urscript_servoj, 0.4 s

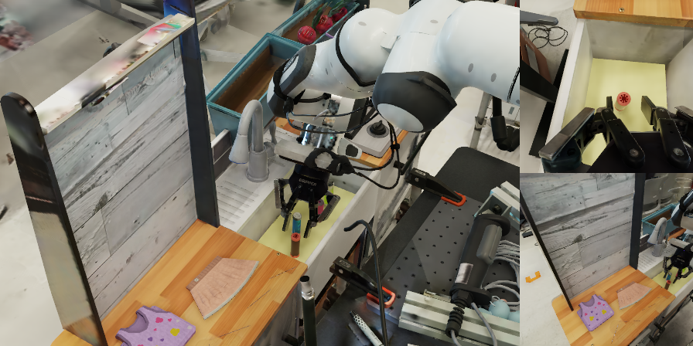R joints 5 86 -30 -71 74 108 19, 564 -52 -44, -15 59 -79, 97 24 -1, 44. Camera -5 795 1050, 45 -58 -68, -79 -62 0
servoj([0.0943, 1.5008, -0.5225, -1.2345, 1.2944, 1.8930, 0.3371])
rq_move(127)

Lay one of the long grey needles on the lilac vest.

servoj([0.2910, 1.2036, -0.6217, -1.5899, 1.2076, 1.9372, 0.0221])
